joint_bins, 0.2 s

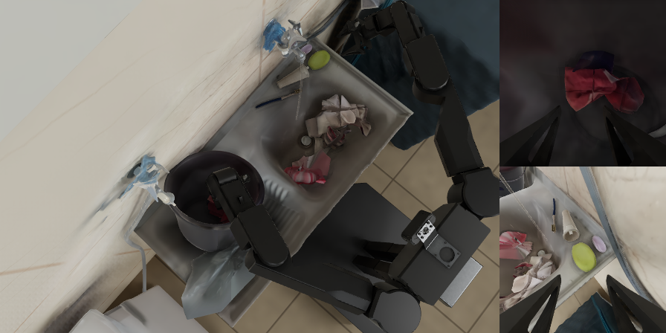R joints -86 34 105 0 -58 85 -6, 608 -426 319, 44 58 -69, 79 -61 0, 69. L joints 97 -19 -119 44 -1 -79 22, 581 265 278, -3 6 -100, -91 41 5, 63. Camera 414 296 1615, 12 -13 -99, -75 -66 -1

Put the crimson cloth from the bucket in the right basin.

128 128 128 128 128 128 128 178 125 126 129 130 131 130 123 162
